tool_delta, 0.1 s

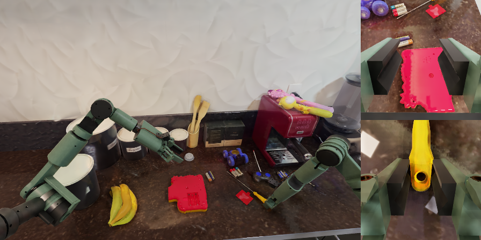R 356 666 420, -16 97 20, 80 1 61, 20. L -12 483 511, 74 67 1, 0 2 -100, 35. Base. Camera 690, -1 53 85, 100 1 0

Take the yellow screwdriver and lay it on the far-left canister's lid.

R522492475501501493480 L489502519505500506499 B500500499
